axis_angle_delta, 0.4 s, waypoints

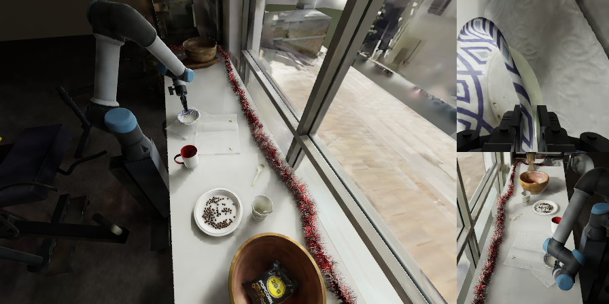R 281 313 59, 8 -77 -63, -6 63 -78, 11. Camera 319 -729 836, 15 62 -77, 97 -23 0

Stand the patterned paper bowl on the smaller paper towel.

position: -2.3 0.3 -0.1; rotation: 0.03 -0.03 1.00 2.0; gripper: 1.1
